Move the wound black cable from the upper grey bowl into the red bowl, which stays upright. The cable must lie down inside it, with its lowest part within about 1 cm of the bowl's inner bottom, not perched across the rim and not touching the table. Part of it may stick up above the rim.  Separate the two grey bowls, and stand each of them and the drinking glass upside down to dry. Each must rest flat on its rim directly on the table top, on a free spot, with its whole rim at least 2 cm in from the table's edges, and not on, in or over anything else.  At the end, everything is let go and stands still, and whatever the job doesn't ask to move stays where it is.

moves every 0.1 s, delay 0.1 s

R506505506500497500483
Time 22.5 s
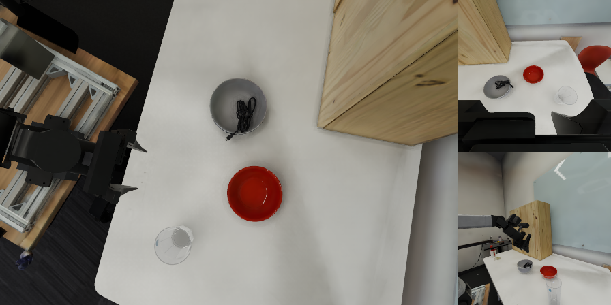C582 R453647265573567485478502403073

R511510512499495500483
R521521522496488503492
R528533532494482506508
R534546538488475511500
R534551538483472514500
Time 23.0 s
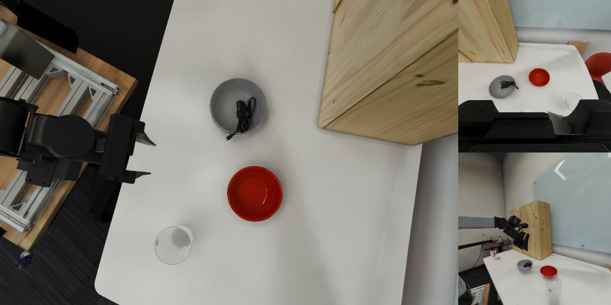C582 R460649273575566492490500401056

R534549538479469513500
R535542536477467512500
R539533535476467508500
R541530536475466507500
R539533537475465507500
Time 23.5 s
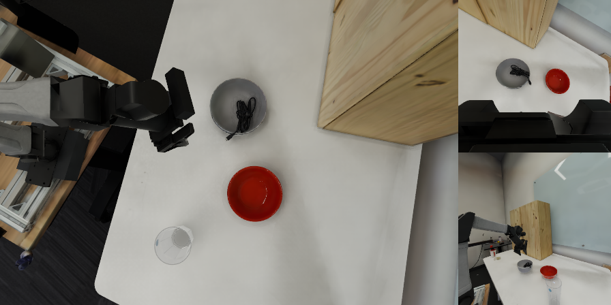C582 R473666290563577506532481407055

R537537538474465508500
R536543536473465509500
R534547534473465510500
R532557528472467512500
R528565521472468514500
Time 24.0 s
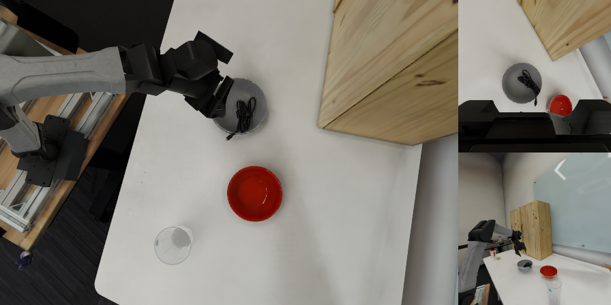C582 R492678307556582510568462438055

R522567510476475513500
R515566502480481512500
R507553496485488510500
R505541495489493507500
R500527496493496505500
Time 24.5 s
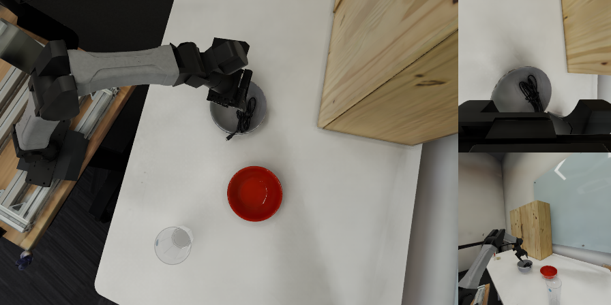C582 R503699313546589505584459465055

R497519496494497504500
R495515496495498504500
R495515496495498504500
R495515497496499504500
R495516497496499504500
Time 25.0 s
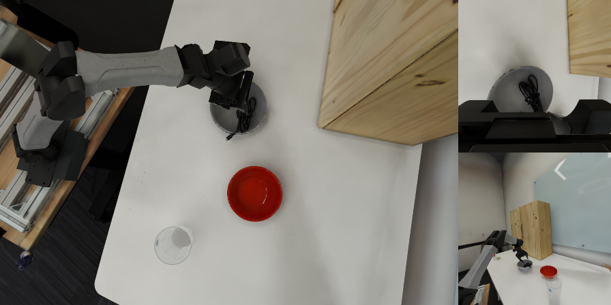C582 R504700312545589504585458468055

R495515497496499504500
R495513498497499504500
R495507499498499503500
R497501501
R498498501
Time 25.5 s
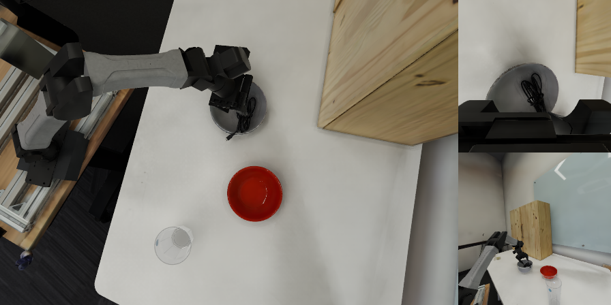C582 R503705311542591501587460470055

R499498502
R499499502
hold
hold
hold
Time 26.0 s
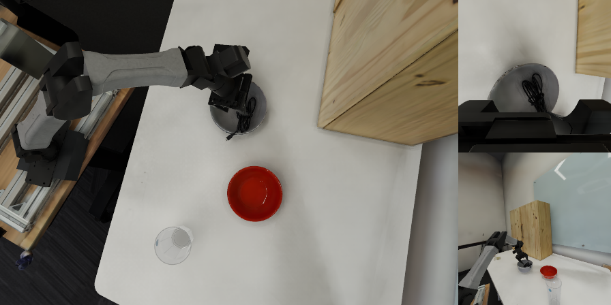C582 R502704312542591501587460471055

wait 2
R504506500
R508512500
R512520501
R512526500
R510523499
R510519498
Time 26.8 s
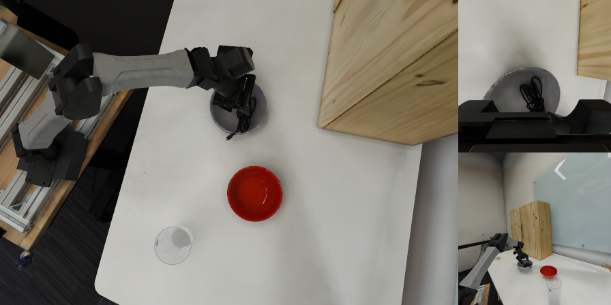C582 R505709312541591501587461471055

R511513498
R512511498501500497500
R511511498501500497500
R510511498501500497500
R511510498502501497500
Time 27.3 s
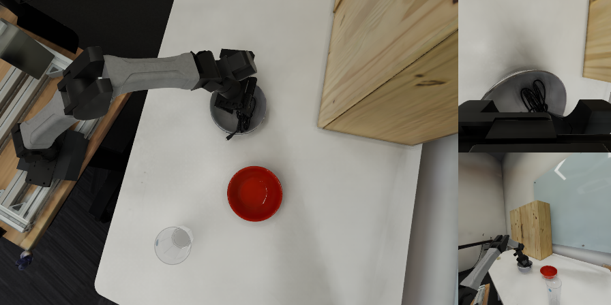C582 R506713313540592501588462472055

R511511498502501497500
R512512498502501498500
R510511499
R508509498
R505506497
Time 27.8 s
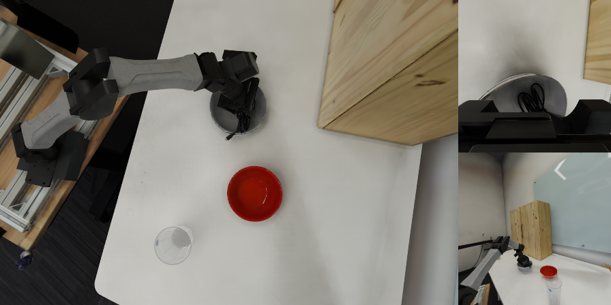C582 R508716313541591501588461472055

R506504497
R505504497
R505504497
R505503497
R503503499
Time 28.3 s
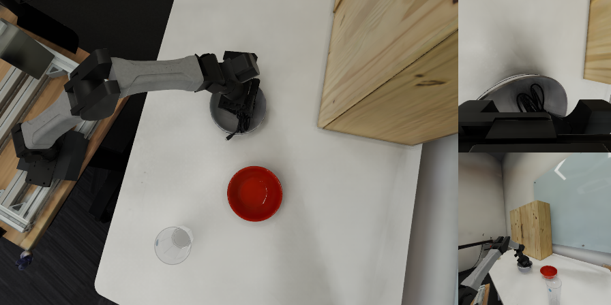C582 R509717313542591501587460471055

R501502500
hold
hold
hold
hold
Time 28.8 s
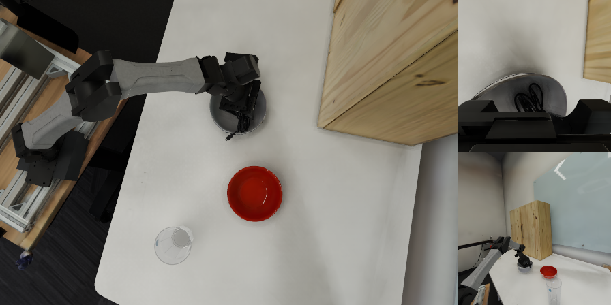C582 R509717312542591501587460471055

hold
R499500501500500500494
R499500501500500500494
R499500500500500500488
R499500500500500500488
R499500500499500500488
R499500499499500500488
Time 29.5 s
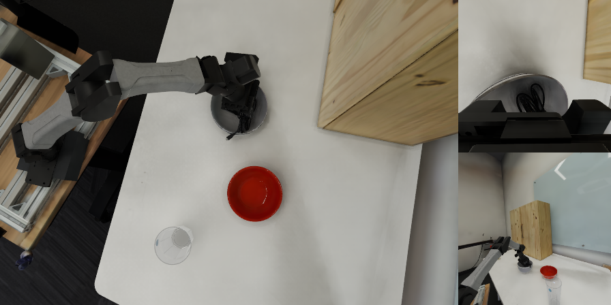C582 R510717313542591502587460470043

R499500499499500500488
R499500500500500500494
R499500500500500500494
R499500500500500500494
R499500500500500500504
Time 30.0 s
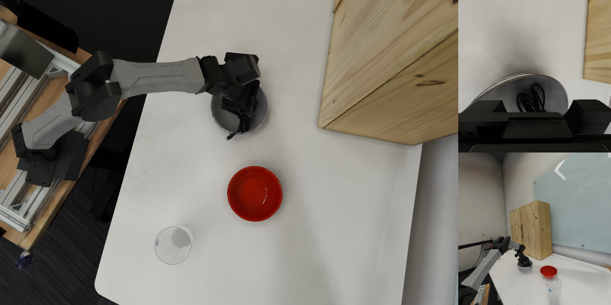C582 R510717313542591502587460470042

hold
hold
hold
hold
hold
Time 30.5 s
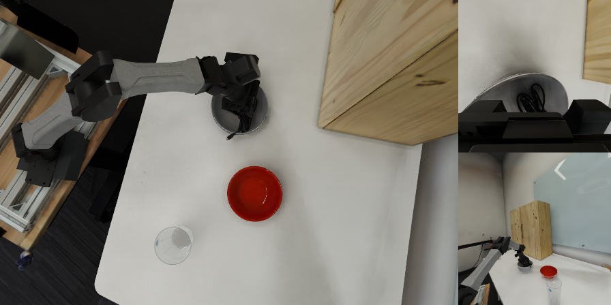C582 R510717313543590502587460470042

R498500500
R498500500
R498499500
R498499499
R498499499
R498499500
R498499500
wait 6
R499483501500500499500
R499466502500499498500
R497450500
R498434498502500497500
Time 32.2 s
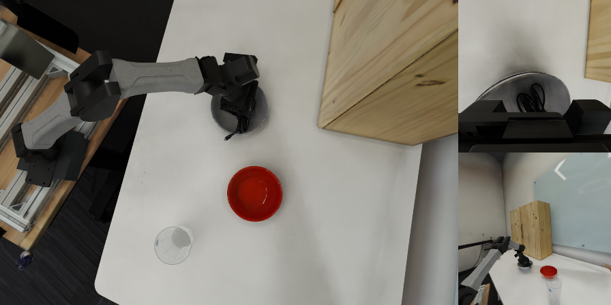C582 R507716312540592501588462471042

R502430488503501495500
R505432478504503495500
R508448457505507495500
R510463436505510497500
R514476420505513496500
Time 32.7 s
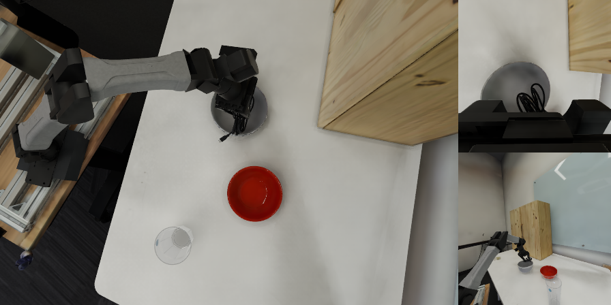C582 R506698305542591503586462466042

R514484414505513496500
R515492417505512495500
R518496423505511493500
R522507431505509492500
R527519435505508490500
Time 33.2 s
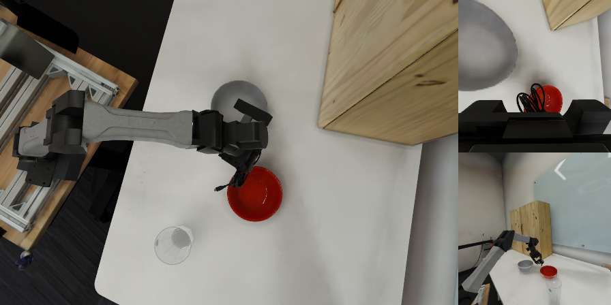C582 R507697269541591498575464445042

R529535448504505490500
R529548459503503491500
R526550477502500492500
R523546489501498492500
R522535498500497492500
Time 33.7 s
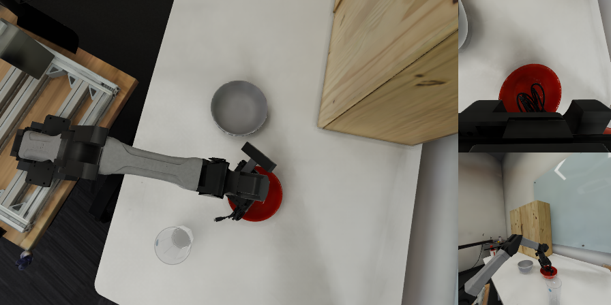C582 R509711249544590497568465435042

R520528500500497493500
R519518499499497493500
R517514500499498494500
R514513500499498495500
R512514500500498496500
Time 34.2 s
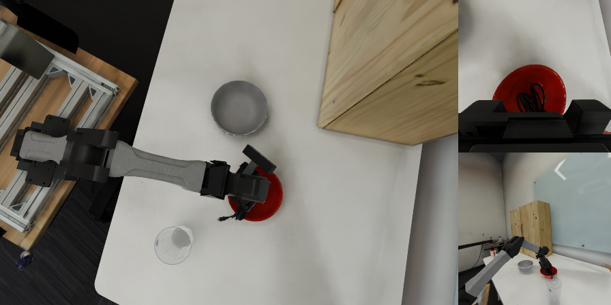C582 R512716249547588497567462436042

R510515501500498497500
R510514501500498497500
R508513501
R506510501
R504505502
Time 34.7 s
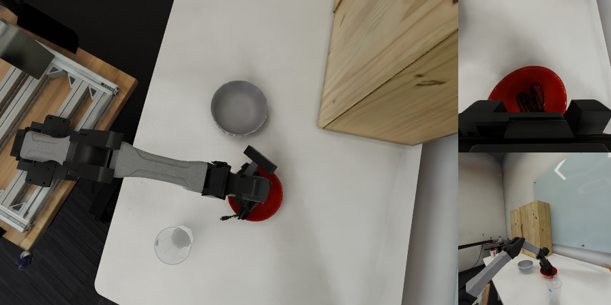C582 R514719248549587497566460437041

R502501502
R501500502
R501499502
hold
hold
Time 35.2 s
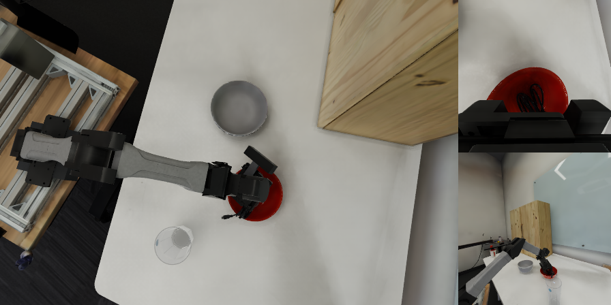C582 R514720249550586498567460437040

hold
hold
R500498500500500501521
R500498500500500501521
R498498500500500501513
R497497499
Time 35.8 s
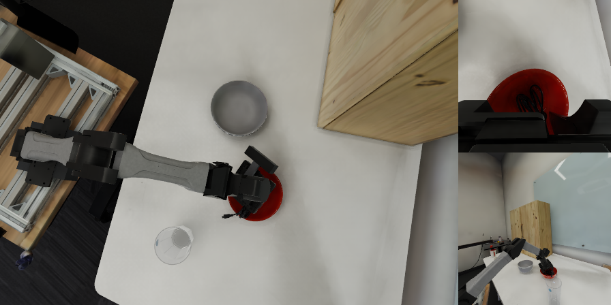C582 R515721249551586499567460437062

R497497499
R498497499
R499496498
R499496498
R499497498
R499497498
R499481501499500499500
R498466503499500498500
R492458511502503500500
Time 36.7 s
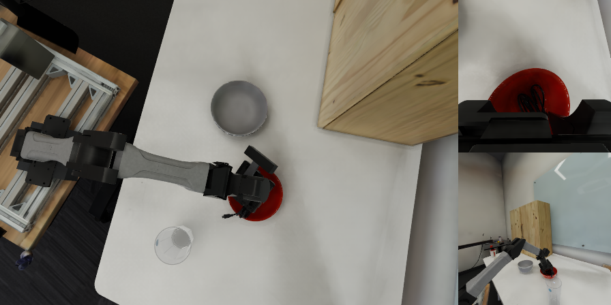C582 R514721249549587500567461437059

R487450518505507501500
R485448526511517502500
R483452531517525504500
R481459533520532507500
R481462533522536507500
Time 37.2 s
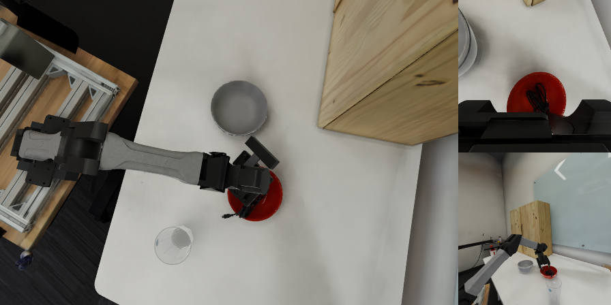C582 R509708258543590502557475422059

R480464535522539508500
R478469538522540509500
R478470541522541510500
R479471543522541510500
R479474545521542510500
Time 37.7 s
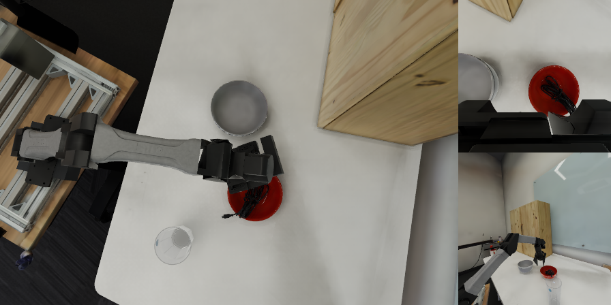C582 R503700269535594505521497402059

R479476545520542510500
R480478546519543511500
R482476547517543510500
R484478548516543510500
R484481549515543510500
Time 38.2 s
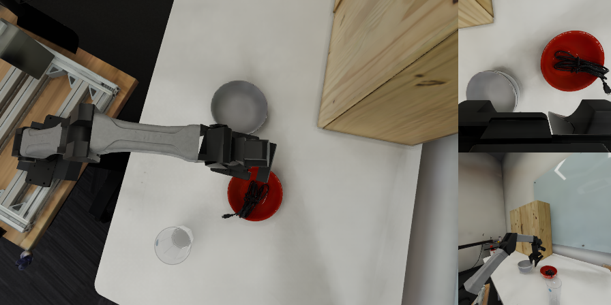C582 R495698284522597509471515406059

R484492548513537510500
R484503547510531510500
R492509536507522506500
R499510526505514502500
R508502514504509497500
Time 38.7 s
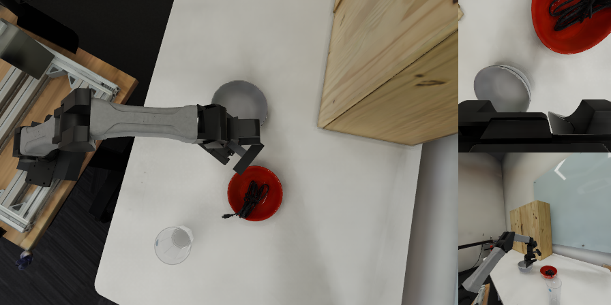C582 R487700300509599512437515424059

R512498507503506494500
R512496504503504494500
R510496503503503494500
R510495503503503494500
R510495503502502495500
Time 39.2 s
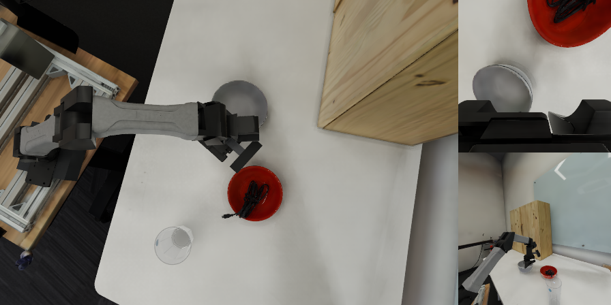C582 R487702301509599513433516427059

R509493502502502495500
R509491501501501495500
R507491501501501496500
R503493500
R500497500
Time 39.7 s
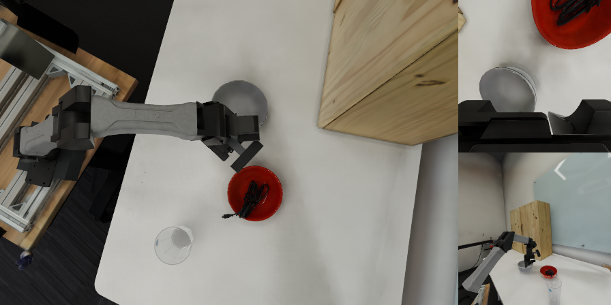C582 R489701302514598514433520429059

R498501499
R497503499
R497504499
R497504500
R497503500
R497503499
R497503499
R497503500
R497503500
R497503500
R498503499
R498502500
R499502500
R499502500
R500509500500500502469
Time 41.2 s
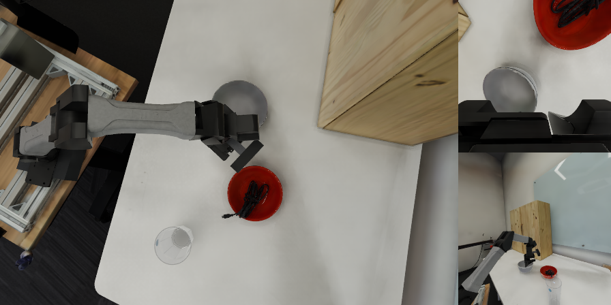C582 R490700302515598515433521429059

R501514500501500502469
R501515500501500502482
R502519501
R502522502501499503500
R503524503
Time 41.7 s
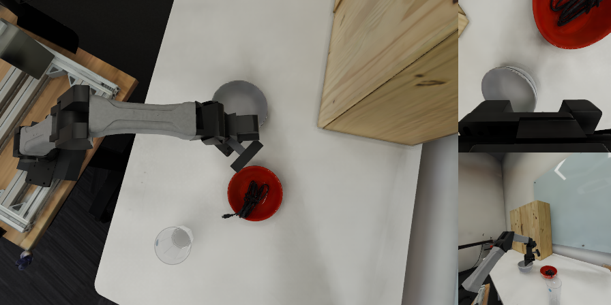C582 R489701303513598515432520429028

R504523503
R506518503
R508515503
R509515503
R509515502
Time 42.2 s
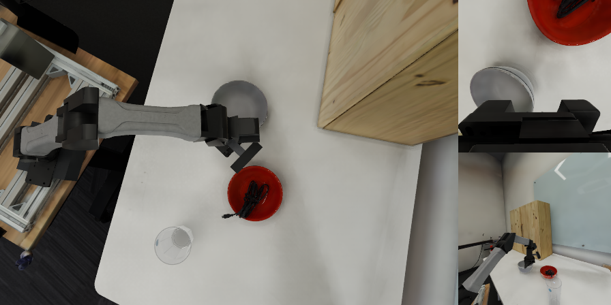C582 R488705303510598515432518429028

R508515502
R507514502
R507513502
R506511502
R504506501
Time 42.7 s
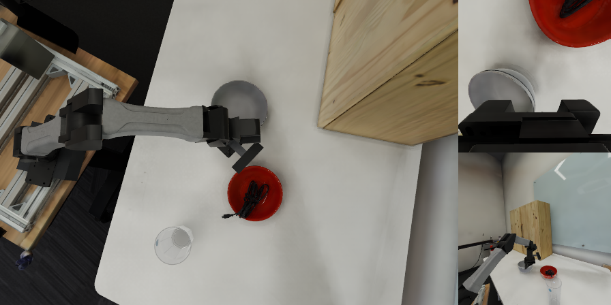C582 R489708303511598515432518429028

R504500501
R503497500
R502497500
R502497500
R501497500
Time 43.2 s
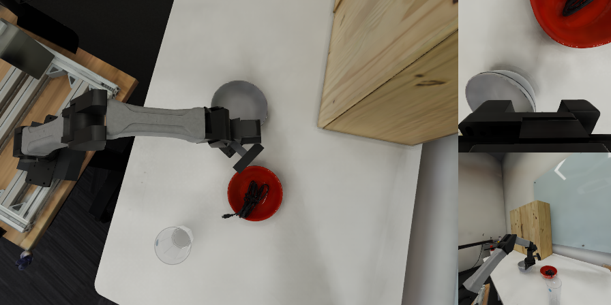C582 R490710303511598516432519429028

R501497500
R501497500
R501497500
R501497500
R501497500
R501497500
R501497500
R501498500
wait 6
R498500500501500501472
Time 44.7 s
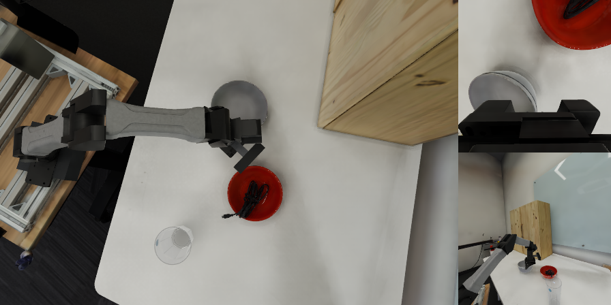C582 R491709303512598516432520429028

R498500500501500501472
R498500500501500501486
hold
hold
hold
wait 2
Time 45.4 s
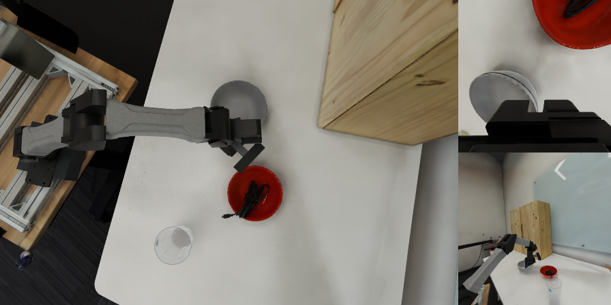C582 R491709303512598516432520429002

hold
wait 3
R501486500500500498499
R502471500
R503448502499496494499
R505427503499493489499
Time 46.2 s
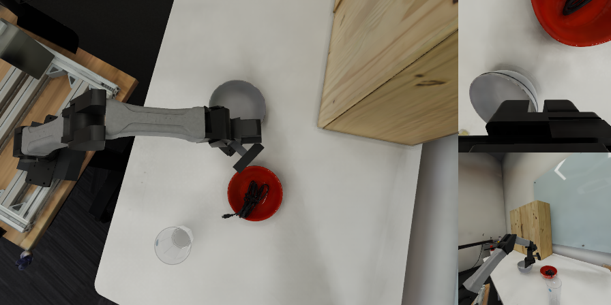C582 R490707303510598516432519429002

R505421508497483480499
R503418514495474474499
R502427521492467469499
R500445525490464469499
R501465525487463469499
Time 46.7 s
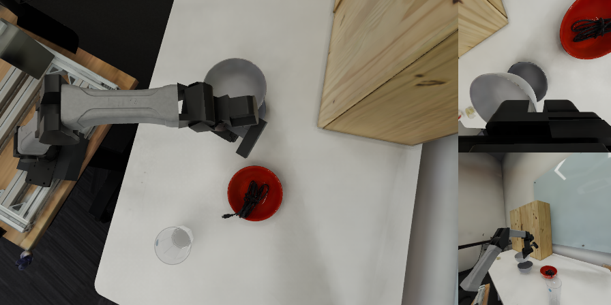C582 R489683308526595519456529415002

R505476522486464469499
R509480521485465467499
R513475523485465464499
R517471526486466461499
R520469529486466459499
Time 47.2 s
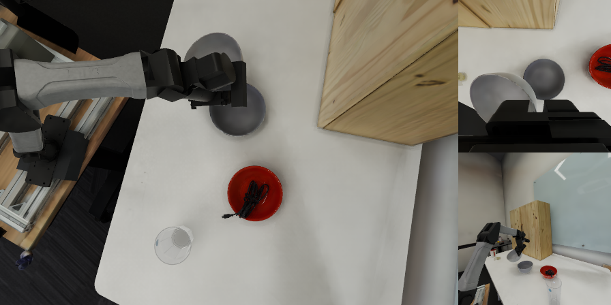C582 R484679319541588524508522403002

R522470531486468458499
R523473531486469458499
R524475532485471457499
R525476532485472456499
R526472533486474454499
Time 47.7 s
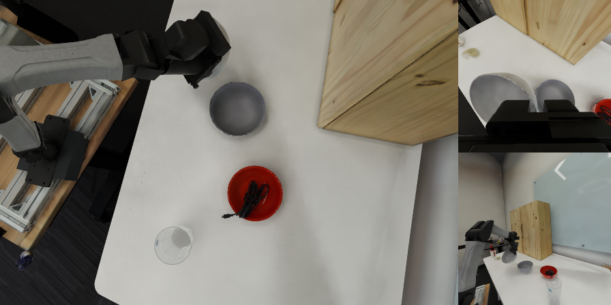C582 R485679332558574535554497416002

R527467534487475452499
R529462535487478450499
R530458535488479448499
R530458536488482446499
R529463535487484446499
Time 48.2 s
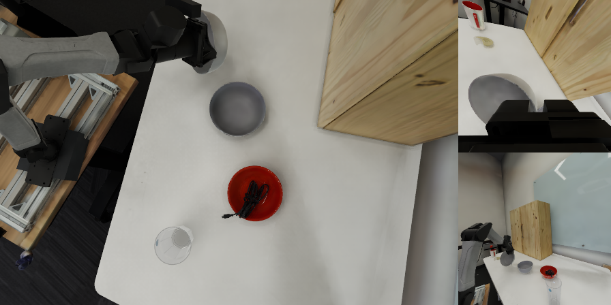C582 R490678347572549550570451447002

R529473534486488447499
R526483532485491449499
R523489529484495450499
R521487528485498449499
R524486530485501448499
